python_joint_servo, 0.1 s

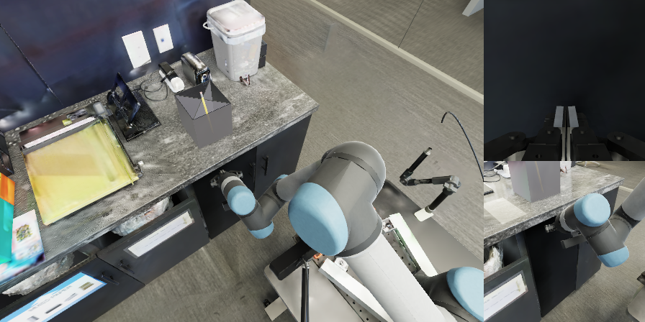R joints -163 -35 101 -202 -111 199, 700 255 -82, 75 -16 -64, 21 98 0, 1. Camera 201 475 812, 47 -29 -83, -53 -85 -1
arm.servo_j([-2.850, -0.613, 1.757, -3.521, -1.946, 3.482])
arm.gripper.move(0.001)

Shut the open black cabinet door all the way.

arm.servo_j([-2.835, -0.660, 1.818, -3.530, -1.956, 3.492])
arm.gripper.move(0.041)
